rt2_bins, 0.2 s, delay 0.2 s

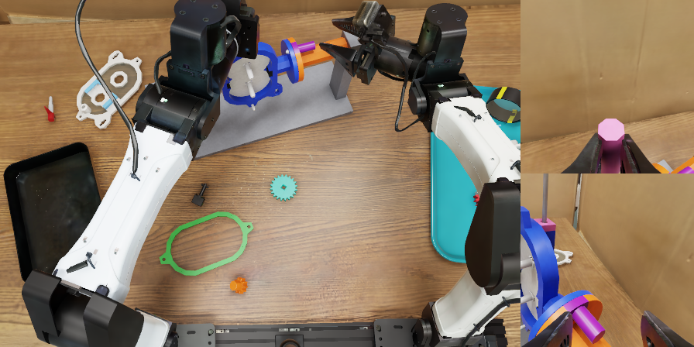R 497 -76 275, 51 84 -17, 85 -47 22, 44. L 489 80 382, 94 -22 -27, -23 -97 1, 13. Camera 30 42 908, 33 2 -94, -2 -100 -2

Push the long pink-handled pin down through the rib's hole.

0 128 128 128 128 128 128 137 128 129 116 127 128 128 253
